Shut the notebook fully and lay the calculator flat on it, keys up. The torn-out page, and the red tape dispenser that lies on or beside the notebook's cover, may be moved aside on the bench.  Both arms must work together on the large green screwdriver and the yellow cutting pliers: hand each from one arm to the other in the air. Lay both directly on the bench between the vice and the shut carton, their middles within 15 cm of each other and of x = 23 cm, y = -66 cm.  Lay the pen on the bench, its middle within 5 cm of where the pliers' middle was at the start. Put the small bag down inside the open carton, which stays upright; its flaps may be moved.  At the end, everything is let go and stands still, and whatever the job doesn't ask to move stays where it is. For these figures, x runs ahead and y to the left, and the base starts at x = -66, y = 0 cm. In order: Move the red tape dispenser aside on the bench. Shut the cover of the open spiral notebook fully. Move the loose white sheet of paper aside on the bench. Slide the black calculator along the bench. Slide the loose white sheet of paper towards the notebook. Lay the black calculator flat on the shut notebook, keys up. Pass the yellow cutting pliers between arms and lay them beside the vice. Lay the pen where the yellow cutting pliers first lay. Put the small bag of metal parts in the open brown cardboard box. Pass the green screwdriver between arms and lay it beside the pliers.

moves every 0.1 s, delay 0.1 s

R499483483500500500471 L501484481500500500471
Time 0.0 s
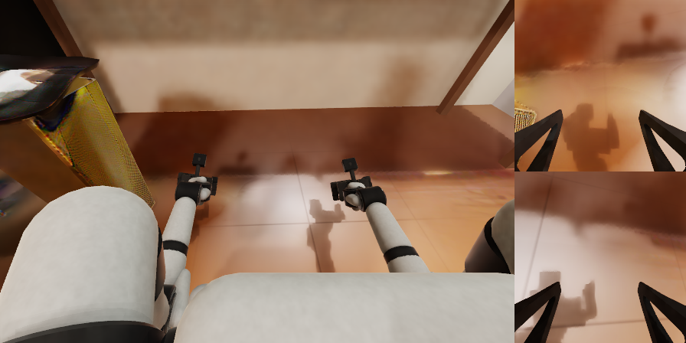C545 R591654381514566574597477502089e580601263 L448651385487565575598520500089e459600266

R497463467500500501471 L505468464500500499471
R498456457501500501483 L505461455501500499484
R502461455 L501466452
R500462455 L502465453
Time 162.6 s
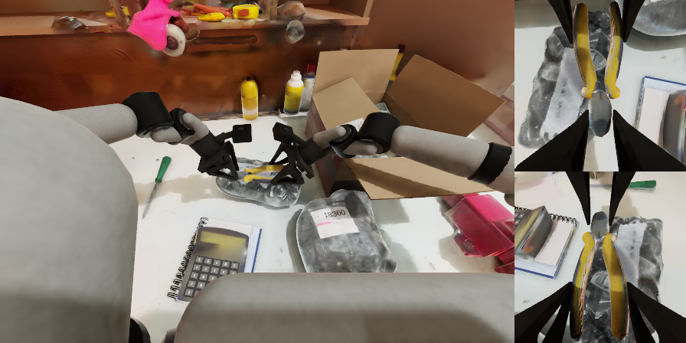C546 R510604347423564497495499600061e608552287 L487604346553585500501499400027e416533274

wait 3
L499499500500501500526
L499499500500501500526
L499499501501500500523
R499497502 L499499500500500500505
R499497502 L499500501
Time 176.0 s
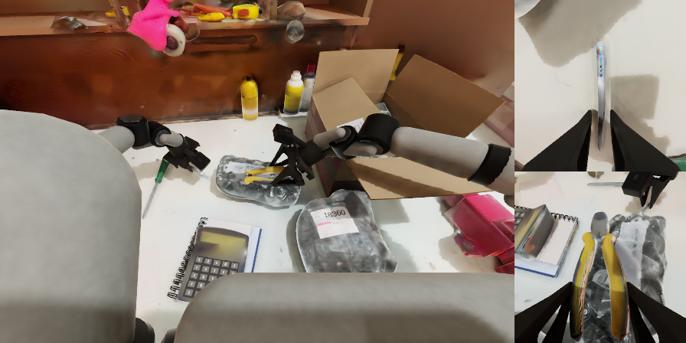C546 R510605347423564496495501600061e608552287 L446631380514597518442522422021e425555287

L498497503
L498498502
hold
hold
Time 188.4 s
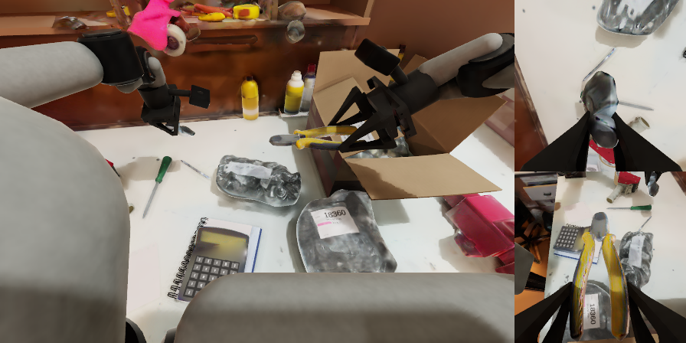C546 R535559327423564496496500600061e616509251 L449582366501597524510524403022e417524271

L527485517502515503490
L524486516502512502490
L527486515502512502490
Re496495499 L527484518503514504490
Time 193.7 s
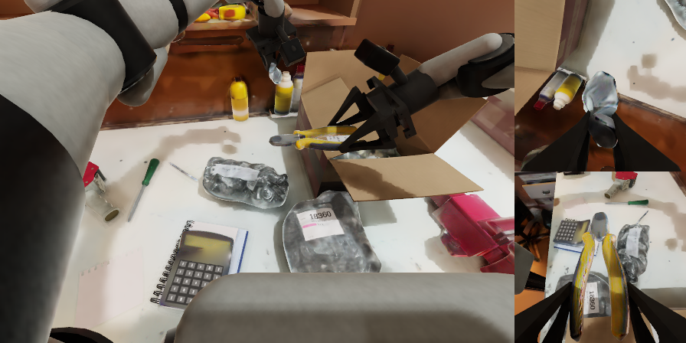C545 R534555327423564497496500600061e612502250 L509551401505594534412520456021e462514308

B504481496
B504481496
B504481495
B504481495
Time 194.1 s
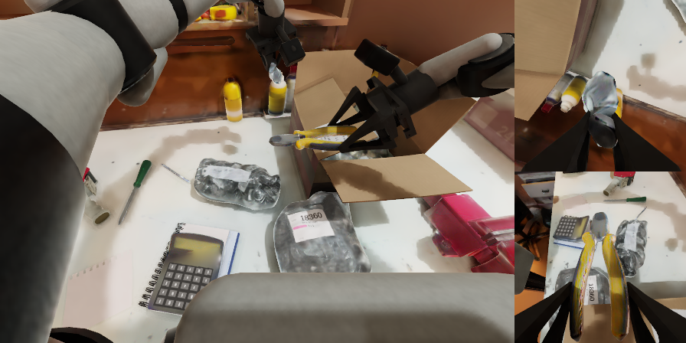C546 R535557329423564496495500600061e614504253 L510554403505594534412520456021e463516310

B505482495
B505482496
B505482496
B504481496
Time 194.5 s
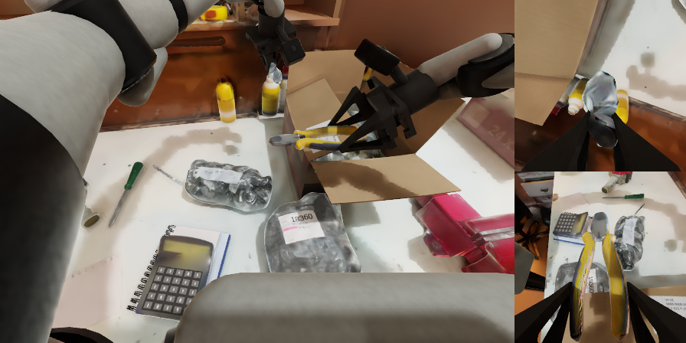C546 R535557326423564496496500600061e614504249 L510554400505594534412520456021e463516306

B504481496
B504481496
B505481495
B505481495
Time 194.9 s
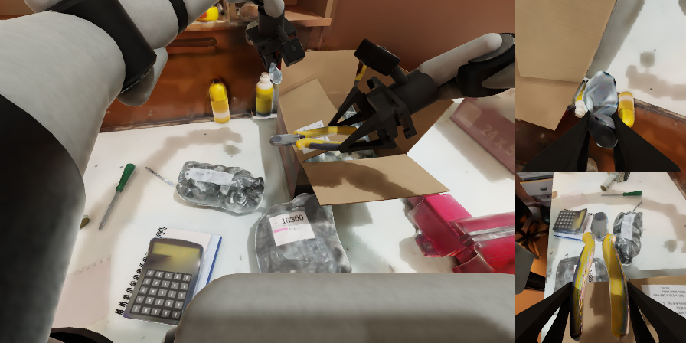C546 R534558324423564497496500600061e613505247 L510555398505594534412520457021e463517305

B505481496
B504481495
B504481496
B504482496
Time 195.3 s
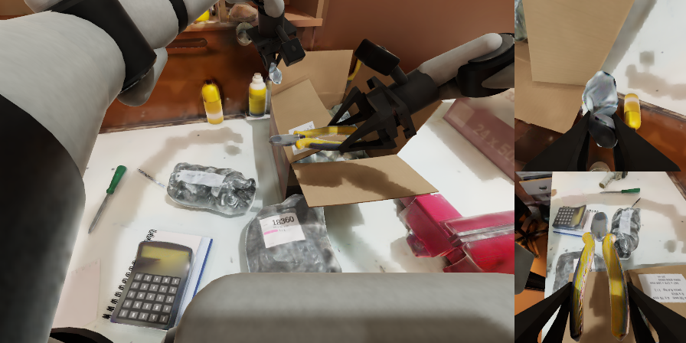C546 R535555325423564497496500600061e614502248 L511552399505594534412520457021e463514306

B504482496
B505482495
B505481495
B505481496
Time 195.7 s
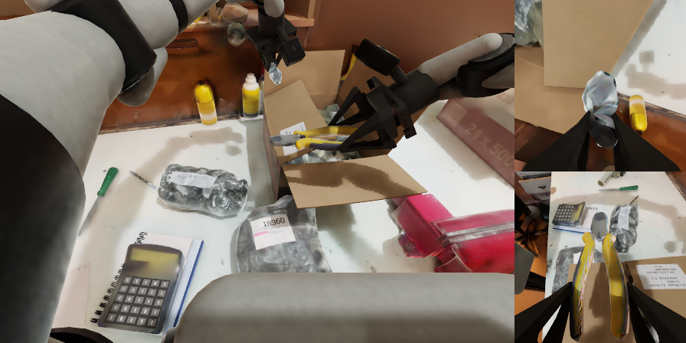C547 R536558328423564496495500600061e616505252 L511554401504594534413520455021e465516308

B505481496
B504481496
B504481495
B504481495
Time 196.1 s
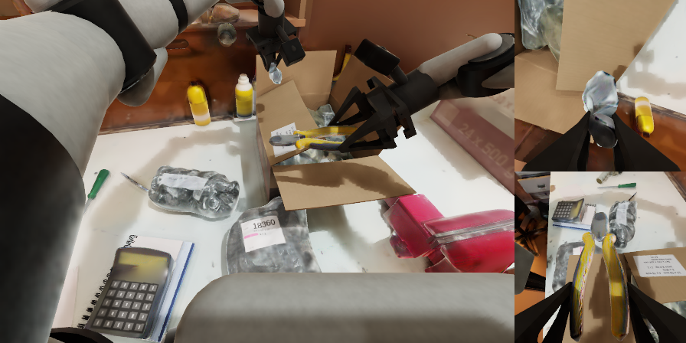C544 R535555326423564496495500600061e614502250 L510552400505594534413520456021e463514307

B504481496
B504481496
B505481496
B505482496
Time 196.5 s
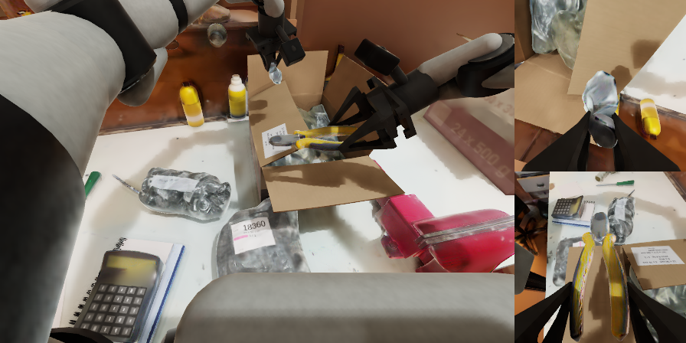C546 R538556323423564496496500600061e616503246 L513553397505594534412520456021e466515303

B505482495
B504482495
B504481496
B504481496
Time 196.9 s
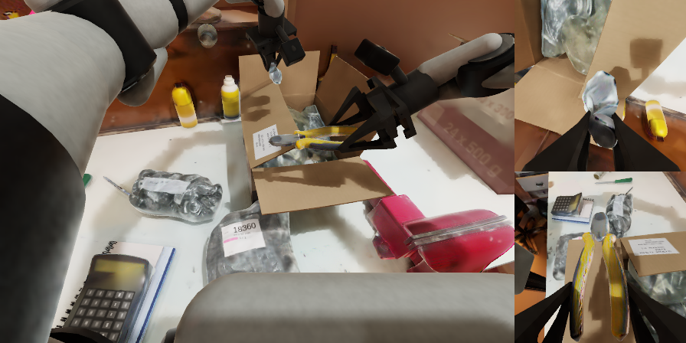C546 R533556324423564497497500600061e611503247 L509553399505594534412520457021e461515306

B504481496
B504481495
B504481495
B504481495
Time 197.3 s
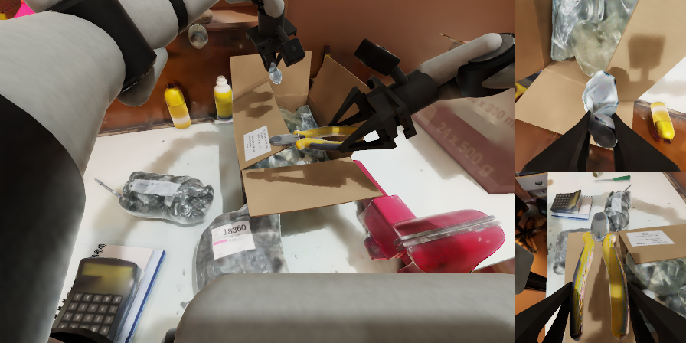C546 R533556326423564495494500600061e613503251 L508553400504594534413520455021e462515306

B504481496
B504481496
B504481496
B504481496
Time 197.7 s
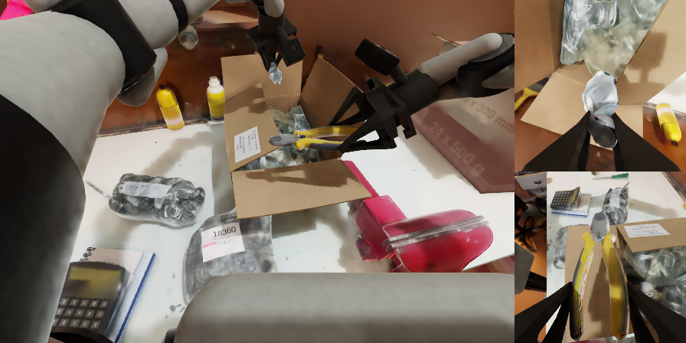C546 R534560322423564496495500600061e613507246 L508557396504594534413520456021e462519303

B504481496
B504481495
B504482495
B504482495
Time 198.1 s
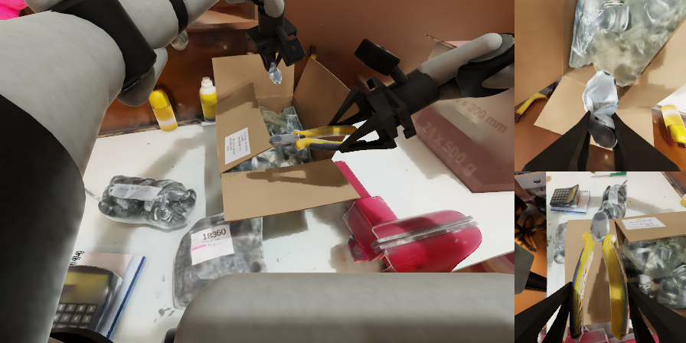C546 R539559325423564497496500600061e617507248 L515556400505594534412520457021e467518307

B504482496
B504481496
B503486497
B502491498
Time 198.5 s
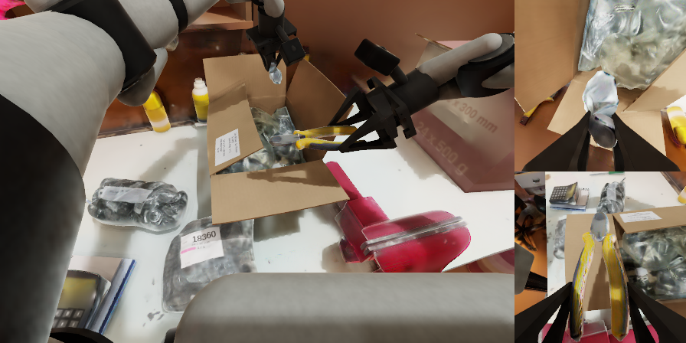C546 R532556325423564496496500600061e610503249 L507552399505594534412520456021e460515306

hold
hold
hold
hold
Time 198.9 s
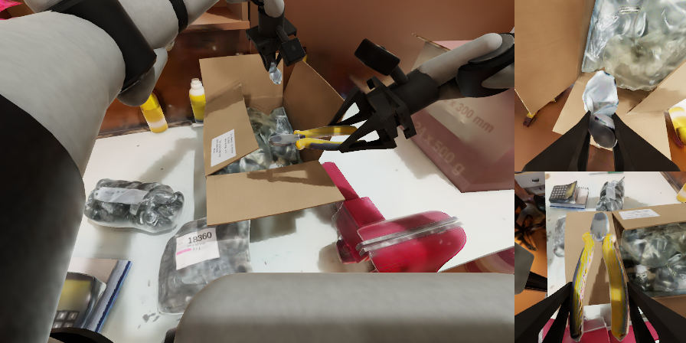C546 R531556325423564496496500600061e610503249 L507552399505594534412520456021e459515306

L501514497
L502529494
L502540492
L496544495
L495540498
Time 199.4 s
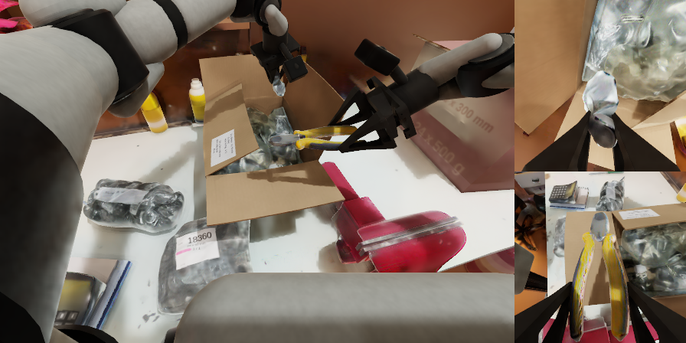C546 R531556325423564496496500600061e610503249 L509562397506593535412521458021e456518306

L497531499
L499530499
L499529499
L499528498
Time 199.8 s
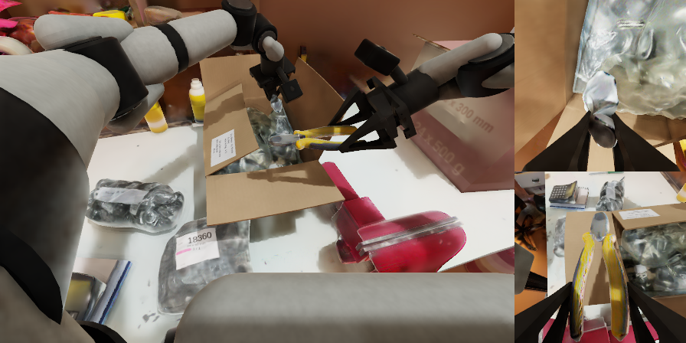C546 R531556325423564496496500600061e610503249 L508573398506593535412522457021e454523306

L499519498
L499515499
L500514499
L499515499
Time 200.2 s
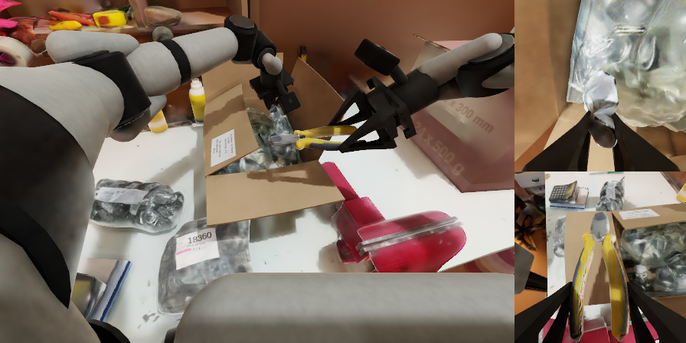C546 R531556325423564496496500600061e610503249 L508580397506593535412522457021e454526307

L499516497
L500513498
L500511499
L500510499
